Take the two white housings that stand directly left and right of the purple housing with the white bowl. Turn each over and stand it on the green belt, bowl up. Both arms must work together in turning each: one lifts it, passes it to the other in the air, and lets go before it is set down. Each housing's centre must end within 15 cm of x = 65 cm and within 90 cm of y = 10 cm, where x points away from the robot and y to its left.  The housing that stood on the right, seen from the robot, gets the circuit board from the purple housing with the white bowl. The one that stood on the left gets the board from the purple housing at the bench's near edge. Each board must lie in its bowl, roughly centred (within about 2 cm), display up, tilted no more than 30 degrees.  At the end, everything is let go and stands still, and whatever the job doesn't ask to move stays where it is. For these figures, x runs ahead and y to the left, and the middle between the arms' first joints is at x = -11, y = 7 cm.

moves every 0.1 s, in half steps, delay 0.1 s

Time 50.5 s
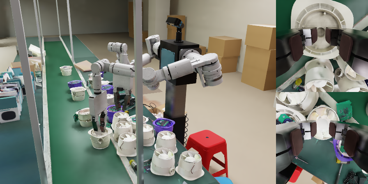C520 R475688675494599489418501557041e485636745 L443706618501600500542499591035e522603602

hold
hold
hold
hold
hold
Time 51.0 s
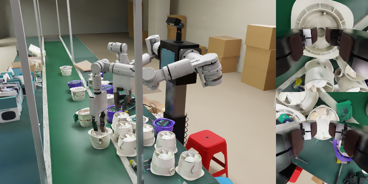C520 R475688675494599489418501557038e485636745 L443706618501600500542499591035e522603602

hold
hold
hold
hold
hold
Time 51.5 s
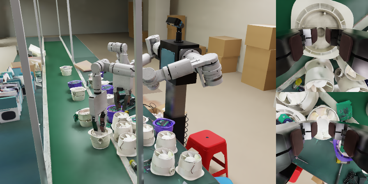C520 R475688675494599489418501557038e485636745 L443706618501600500542499591035e522603602

hold
hold
hold
hold
hold
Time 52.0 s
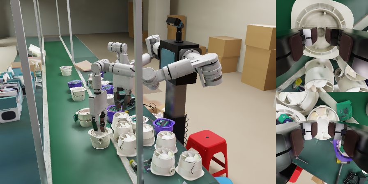C520 R475688675494599489418501557042e485636745 L443706618501600500542499591035e522603602

hold
hold
hold
hold
hold
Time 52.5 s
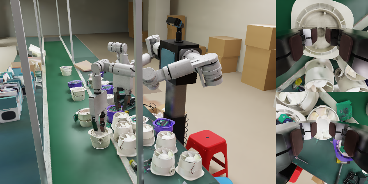C520 R475688675494599489418501557043e485636745 L443706618501600500542499591035e522603602

R500512500 L500492500500500500490
R500524500 L500484500500500500490
R503536499 L500468500
R501546496 L500454500
R501532498 L498456499
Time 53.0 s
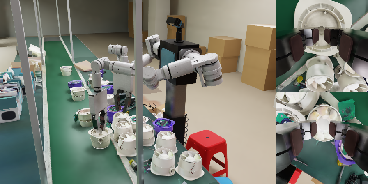C520 R475694674494599489417501556041e486639746 L444700617501600500542500591026e522600602

R502516501e515518501 L497462501
R500506500e514512497 L498478499
L498490499
hold
hold
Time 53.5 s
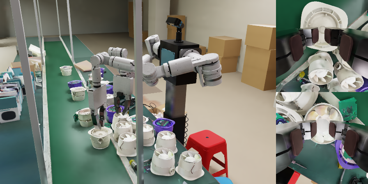C520 R474697675494599489418501557040e488642747 L443695616501600499541500591025e522596602

hold
hold
hold
hold
hold
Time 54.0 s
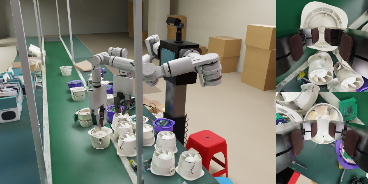C520 R475697675494599489418501557039e488642747 L443695616501600500541500591025e522596602

hold
hold
hold
hold
hold
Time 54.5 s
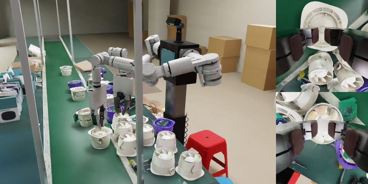C520 R475697675494599489418501557039e488642747 L443695616501600500541500591024e522596602

hold
hold
hold
hold
hold
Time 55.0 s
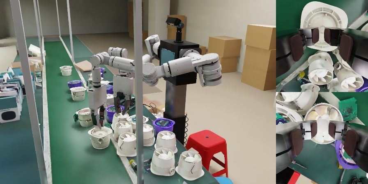C520 R475697675494599489418501557043e488642747 L443695616501600500541500591023e522596602

hold
hold
hold
hold
hold
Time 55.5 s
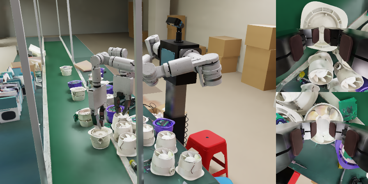C520 R475697675494599489418501557042e488642747 L443695616501600500541500591024e522596602

hold
hold
hold
hold
hold
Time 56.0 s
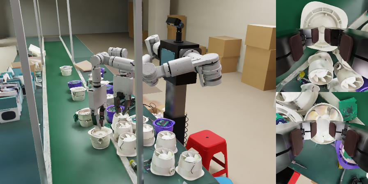C520 R475697675494599489418501557038e488642747 L443695616501600500541500591026e522596602

hold
R500502500
hold
R498504499
R498506499
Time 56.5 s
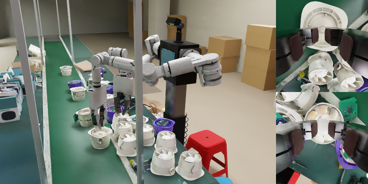C520 R475697675494599489418501557038e488642747 L443695616501600500541500591026e522596602

R500506500
R500504500
R500504500
R500506500
R500506500e511510498
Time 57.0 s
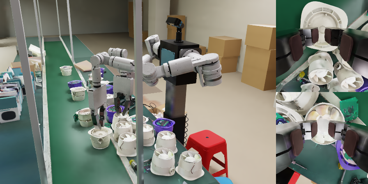C520 R475698674494599489417501556041e489643747 L443695616501600500541500591025e522596602

R500506500e511510498
R503506497
R501504498
R500504500
R500506500
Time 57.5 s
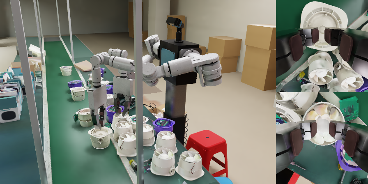C520 R474699675494599489418501557042e490644747 L443695616501600500541500591024e522596602

R500506500
R500506500
R498506499
R498506499
hold
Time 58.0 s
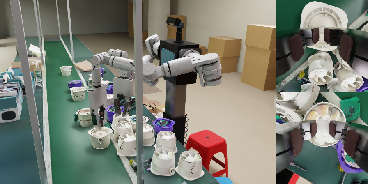C520 R475700674494599489417501556042e490645747 L443695616501600500541500591024e522596602

R500504500
R500506500
R500504500
R500504500
R500504500
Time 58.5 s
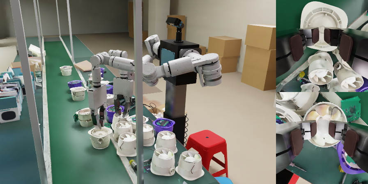C520 R475701674494599489417501556040e491645747 L443695616501600500541500591025e522596602

R500504500
R500506500
R500506500
R500500500
R500500500
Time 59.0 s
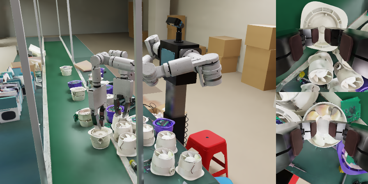C520 R475701674494599488417501556040e491646747 L443695616501600500541500591026e522596602

R497502501
R499498502
hold
R500498500499500502540
R500496500500500500540
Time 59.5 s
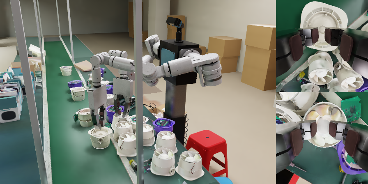C520 R474701674493599489417501556061e491645747 L443695616501600500541500591025e522596602

R500496500500500500536
R500498500500500500529
R500500500500500500525
R500502500500500500525
R500500500500500500525
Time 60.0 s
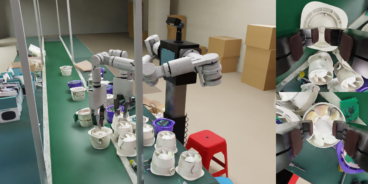C520 R474700674493599489418501557068e490645747 L443695616501600500541500591023e522596602

R500500500500500500525
R500502500500500500525
R500500500500500500525
R500500500500500500525
R500500500500500500525
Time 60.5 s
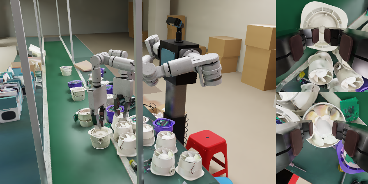C520 R474700674493599489418501557068e490645747 L443695616501600500541500591024e522596602

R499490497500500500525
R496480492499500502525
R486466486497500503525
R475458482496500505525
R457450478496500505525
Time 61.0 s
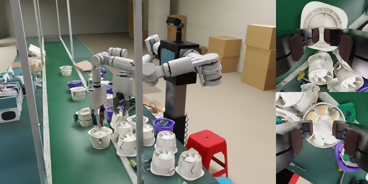C520 R472694672491599488418500557068e488641745 L443695616501600500541500591025e522596602

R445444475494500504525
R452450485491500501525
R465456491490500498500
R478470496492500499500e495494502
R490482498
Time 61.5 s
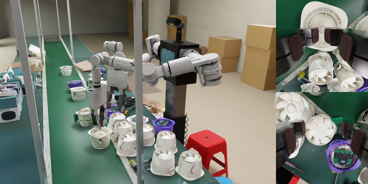C520 R462683668491598481417503556101e484634744 L443695616501600500541500591025e522596602

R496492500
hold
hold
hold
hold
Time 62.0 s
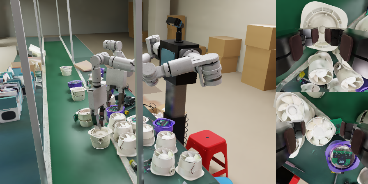C520 R461682667491598480417504556101e484634744 L443695616501600500541500591025e522596602

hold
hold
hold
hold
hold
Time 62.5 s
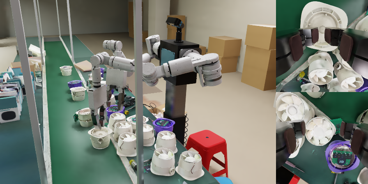C520 R461682667491598480417504556101e484634744 L443695616501600500541500591025e522596602

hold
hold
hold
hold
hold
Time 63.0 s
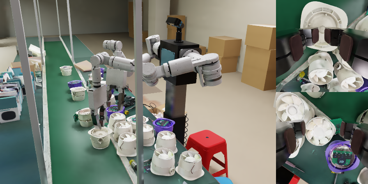C520 R461682667491598480417504556101e484634744 L443695616501600500541500591024e522596602

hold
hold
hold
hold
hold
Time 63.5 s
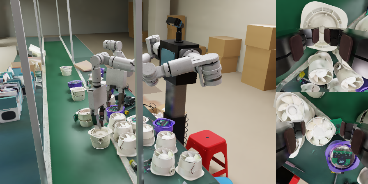C520 R461682667491598480417504556101e484634744 L443695616501600500541500591024e522596602

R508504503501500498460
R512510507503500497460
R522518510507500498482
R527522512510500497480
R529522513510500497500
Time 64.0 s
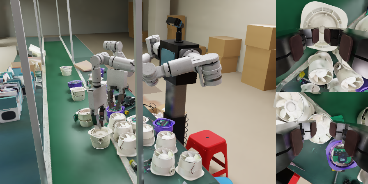C520 R465685670492598484417503556040e485634744 L443695616501600500541500591026e522596602

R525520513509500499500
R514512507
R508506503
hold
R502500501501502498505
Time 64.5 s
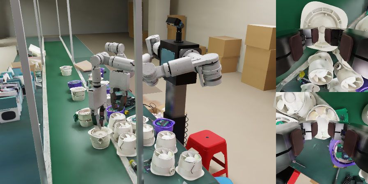C520 R468688672493599488417501556040e487635742 L443695616501600500541500591026e522596602

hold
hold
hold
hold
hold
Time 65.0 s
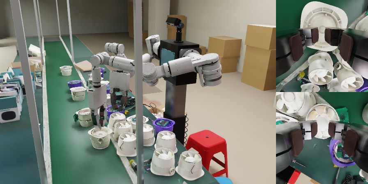C520 R468688672494599489417501556040e487635742 L443695616501600500541500591025e522596602

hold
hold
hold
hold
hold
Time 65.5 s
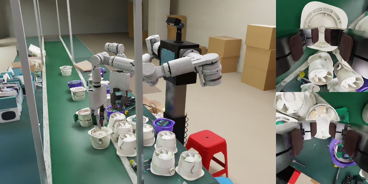C520 R468688672494599489417501556042e487635742 L443695616501600500541500591024e522596602

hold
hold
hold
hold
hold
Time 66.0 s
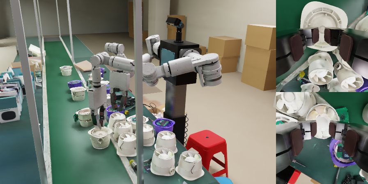C520 R468688672494599489417501556041e487635742 L443695616501600500541500591024e522596602

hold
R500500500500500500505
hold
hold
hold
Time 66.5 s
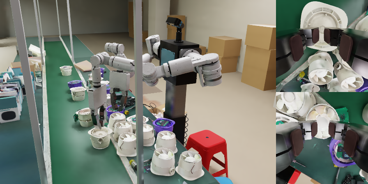C520 R468688672494599489417501556037e487635742 L443695616501600500541500591025e522596602

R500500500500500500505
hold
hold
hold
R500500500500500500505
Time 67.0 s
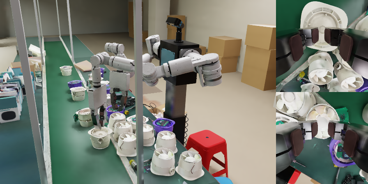C520 R468688672494599489417501556042e487635742 L443695616501600500541500591026e522596602

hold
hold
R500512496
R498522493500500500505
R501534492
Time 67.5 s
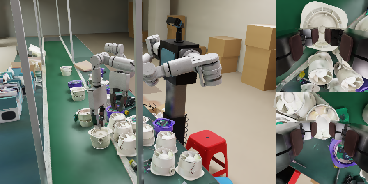C520 R468689671494599489418501557042e487635742 L443695616501600500541500591026e522596602

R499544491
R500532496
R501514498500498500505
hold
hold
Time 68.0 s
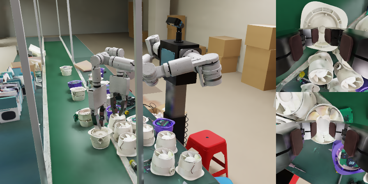C520 R468696669494599488417501556041e489639743 L443695616501600500541500591025e522596602

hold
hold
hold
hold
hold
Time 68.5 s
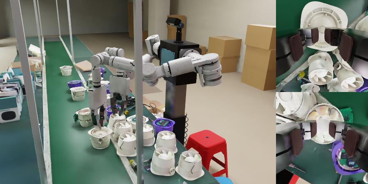C520 R468696669494599489417501556040e489639743 L443695616501600500541500591024e522596602

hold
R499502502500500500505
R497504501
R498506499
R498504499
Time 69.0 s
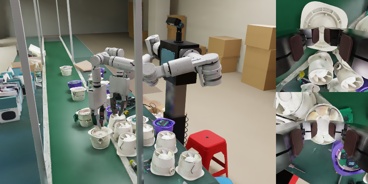C520 R468696669494599488417501556039e489639743 L443695616501600500541500591024e522596602

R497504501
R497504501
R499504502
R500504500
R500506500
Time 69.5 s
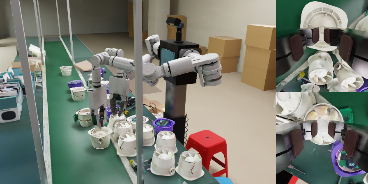C520 R468697670494599488417501556039e489640744 L443695616501600500541500591024e522596602

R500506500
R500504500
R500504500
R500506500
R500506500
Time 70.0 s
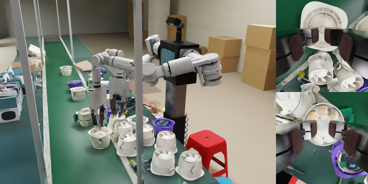C520 R468699669494599488417501556042e489640744 L443695616501600500541500591025e522596602

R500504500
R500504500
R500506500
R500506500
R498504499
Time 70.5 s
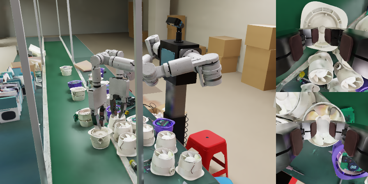C520 R468700669494599488417501556042e490641744 L443695616501600500541500591026e522596602

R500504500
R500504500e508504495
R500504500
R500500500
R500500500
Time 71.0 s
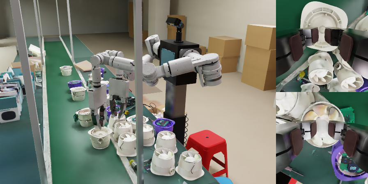C520 R467701670494599488417501556040e491642744 L443695616501600500541500591025e522596602

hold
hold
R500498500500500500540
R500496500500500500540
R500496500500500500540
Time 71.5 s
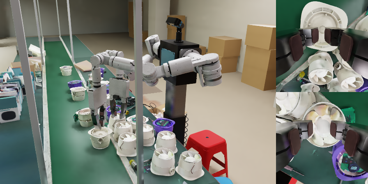C520 R468700669494599488417502556062e491642744 L443695616501600500541500591024e522596602

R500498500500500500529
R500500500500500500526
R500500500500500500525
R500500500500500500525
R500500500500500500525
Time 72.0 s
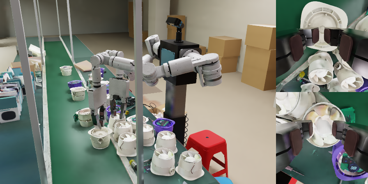C520 R468700669494599488417502556068e491642744 L443695616501600500541500591024e522596602

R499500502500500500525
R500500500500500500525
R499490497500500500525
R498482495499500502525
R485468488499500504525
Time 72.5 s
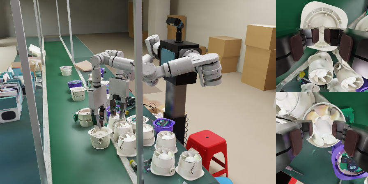C520 R467700669494599489417501556068e490641743 L443695616501600500541500591025e522596602

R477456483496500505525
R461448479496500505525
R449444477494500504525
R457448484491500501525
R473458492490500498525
